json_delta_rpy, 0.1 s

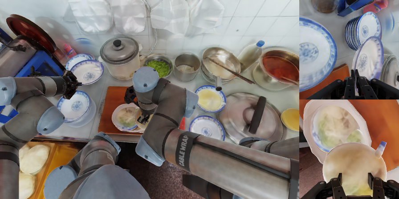R 296 41 123, 0 -1 -100, 87 -50 0, 55. L 413 395 202, 61 -9 -79, 78 -12 61, 6. Camera 73 0 744, 45 7 -89, 8 -100 -4

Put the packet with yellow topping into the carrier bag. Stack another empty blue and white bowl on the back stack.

{"right": {"position": {"x": 0.4, "y": 3.1, "z": 0.0}, "rotation": {"roll": 0.0, "pitch": 0.0, "yaw": -0.2}, "grip": 0.16}, "left": {"position": {"x": 3.4, "y": 2.1, "z": 0.0}, "rotation": {"roll": 0.1, "pitch": 0.1, "yaw": 0.7}, "grip": 0.00}}
